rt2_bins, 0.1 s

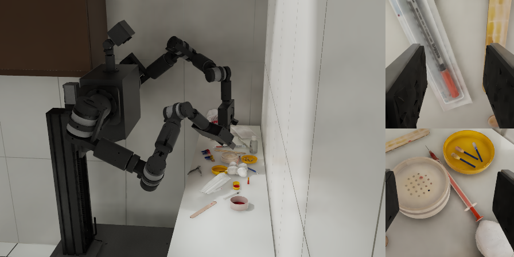R 491 -44 101, 50 56 -66, 75 -67 1, 53. L 483 146 60, 4 -1 -100, -18 -98 0, 30. Camera 526 -1776 800, -10 93 -34, 99 10 0

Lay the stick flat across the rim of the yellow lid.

0 126 127 129 128 128 128 94 128 127 127 128 128 128 166
